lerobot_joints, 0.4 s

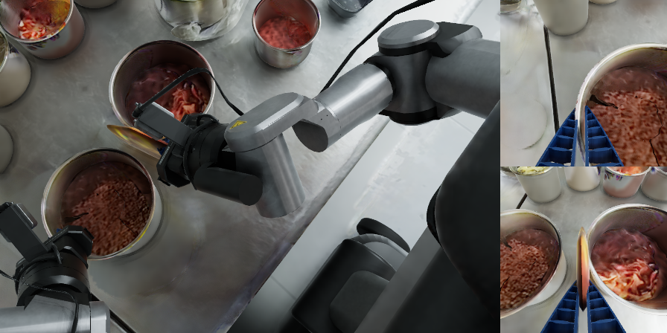R joints -49 -22 56 -107 -6 85 -29, 446 33 145, 67 16 -73, 24 -97 0, 7. L joints -36 65 -46 -103 -142 -46 -133, 494 268 106, 63 -11 -77, -19 -98 -2, 8. Camera 194 105 847, 16 -19 -97, -77 -63 0
{"right_j1.pos": -49.0, "right_j2.pos": -21.8, "right_j3.pos": 55.8, "right_j4.pos": -106.7, "right_j5.pos": -6.4, "right_j6.pos": 85.2, "right_j7.pos": -29.0, "right_grip.pos": 7, "left_j1.pos": -35.8, "left_j2.pos": 65.1, "left_j3.pos": -45.5, "left_j4.pos": -103.3, "left_j5.pos": -141.6, "left_j6.pos": -46.0, "left_j7.pos": -133.1, "left_grip.pos": 7}

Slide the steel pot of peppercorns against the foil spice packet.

{"right_j1.pos": -49.0, "right_j2.pos": -21.8, "right_j3.pos": 55.8, "right_j4.pos": -106.7, "right_j5.pos": -6.4, "right_j6.pos": 85.2, "right_j7.pos": -29.0, "right_grip.pos": 0, "left_j1.pos": -36.3, "left_j2.pos": 63.5, "left_j3.pos": -45.6, "left_j4.pos": -104.3, "left_j5.pos": -143.1, "left_j6.pos": -48.2, "left_j7.pos": -134.4, "left_grip.pos": 0}
